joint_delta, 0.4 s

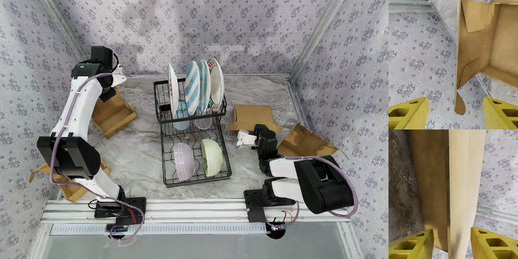R joints 8 71 3 43 15 -83, 296 -310 66, 90 -14 -42, 41 -5 91, 30. L joints -6 97 99 -61 -29 51, 410 357 264, 47 46 -75, -55 -51 -66, 45. Camera -141 9 852, 50 -3 -86, -6 -100 -1

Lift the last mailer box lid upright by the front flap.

R502510501522499497501 L500500500500500500499
